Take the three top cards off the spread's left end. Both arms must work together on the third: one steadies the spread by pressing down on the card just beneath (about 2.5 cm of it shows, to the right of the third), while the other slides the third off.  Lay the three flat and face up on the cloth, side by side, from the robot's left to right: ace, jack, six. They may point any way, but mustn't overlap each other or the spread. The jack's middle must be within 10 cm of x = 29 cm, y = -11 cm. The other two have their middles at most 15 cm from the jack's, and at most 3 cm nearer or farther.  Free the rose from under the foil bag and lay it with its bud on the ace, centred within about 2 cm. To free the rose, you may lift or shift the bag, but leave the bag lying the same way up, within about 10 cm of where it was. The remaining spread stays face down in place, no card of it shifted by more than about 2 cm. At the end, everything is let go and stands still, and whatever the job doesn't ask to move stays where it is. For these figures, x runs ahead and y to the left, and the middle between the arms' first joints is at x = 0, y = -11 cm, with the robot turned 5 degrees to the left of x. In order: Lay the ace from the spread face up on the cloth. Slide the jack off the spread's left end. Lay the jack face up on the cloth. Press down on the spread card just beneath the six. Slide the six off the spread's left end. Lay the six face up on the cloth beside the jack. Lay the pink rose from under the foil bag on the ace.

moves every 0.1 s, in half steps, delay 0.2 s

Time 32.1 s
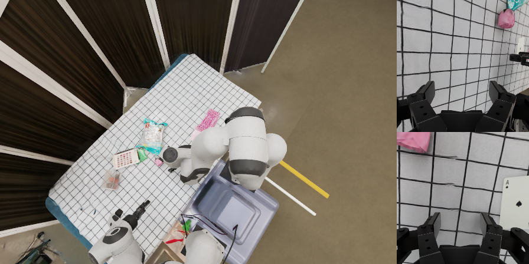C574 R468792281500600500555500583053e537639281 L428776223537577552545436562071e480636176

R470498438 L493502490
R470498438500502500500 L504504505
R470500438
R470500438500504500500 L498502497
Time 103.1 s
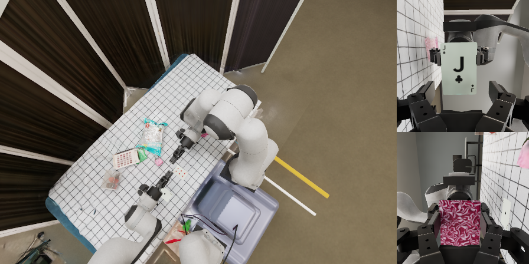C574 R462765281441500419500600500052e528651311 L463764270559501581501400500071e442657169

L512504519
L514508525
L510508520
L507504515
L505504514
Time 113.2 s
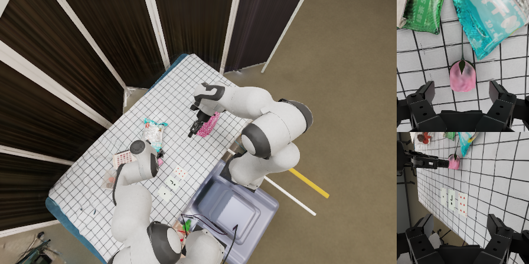C574 R490761319451557434534582546071e559635291 L438786286504600495575500566071e463649202

L501518502
L500520500
L497516500
L500512500
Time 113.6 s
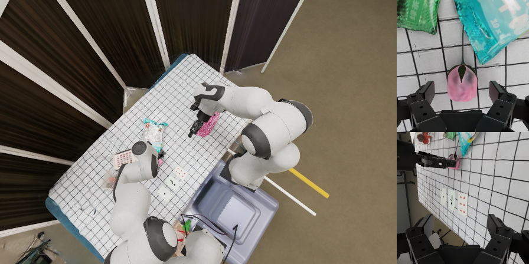C574 R490761319451557434534582546071e559635291 L438791287504600495574500567071e460652204

L501512502
L501514502
L499510498
L499504498500498500460
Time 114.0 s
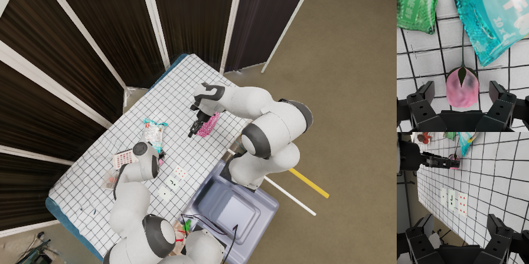C574 R490761319451557434534582546071e559635291 L438794286504600495574500567071e459654206

L500500500500498500460
L501500502500498500460
L501500502500500500464
L500500500500500500472
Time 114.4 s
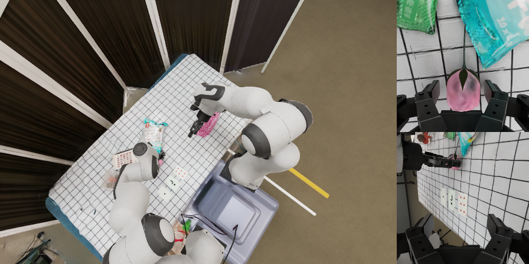C574 R490761319451557434534582546071e559635291 L438796286504600495573500568059e458654206

L500498500500500500481
L500498500500500500489
L500498500500500500489
L502500499500500500489
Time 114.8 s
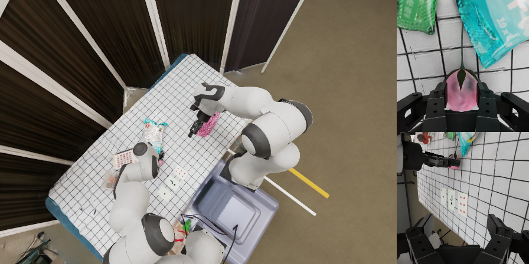C574 R490761319451557434534582546071e559635291 L438796286504600495573500568033e458654206

L518492481499500498490
L536484462496500498490
L549482445
L550488444499500498490
L540498457
L538500458
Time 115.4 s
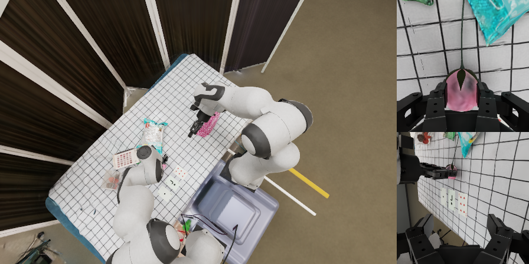C574 R490761319451557434534582546071e559635291 L445793279505600492573501568033e463649203

L540496454
L543496452
L543496452
L545498453
